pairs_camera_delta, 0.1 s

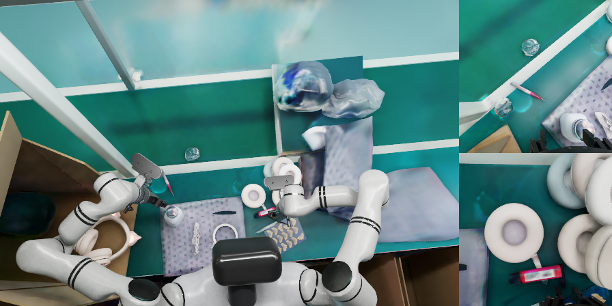R 183 235 1223, 0 33 94, 99 -11 4, 21. L -246 149 1085, 11 19 97, 82 54 -20, 60. Camera 1272, -1 -34 -94

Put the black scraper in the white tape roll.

R: position x=+1 y=+1 z=+6 rotation rx=-0.1 ry=+0.2 rz=+0.3 grip=-1 | L: position x=+0 y=+0 z=+0 grip=-1
